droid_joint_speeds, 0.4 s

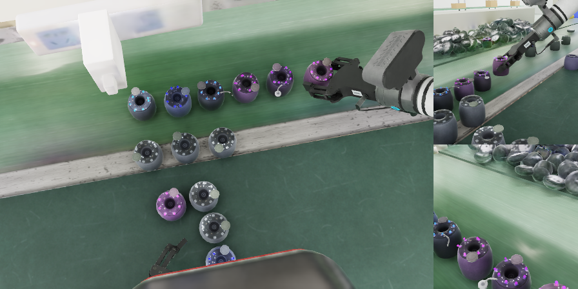R joints 31 76 -166 -56 -151 25 222, 429 -246 51, 57 48 -67, 64 -77 0, 51. L joints 39 -102 140 84 36 35 -28, 141 36 83, 58 -71 -40, -78 -63 -1, 64. Camera 118 8 783, 28 -5 -96, -18 -98 0

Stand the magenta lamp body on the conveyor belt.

[0.02, 0.21, 0.05, 0.39, -0.21, 0.14, 0.20, 0.37, 0.13, -0.14, -0.01, -0.20, 0.00, 0.16, 0.19, 0.00]
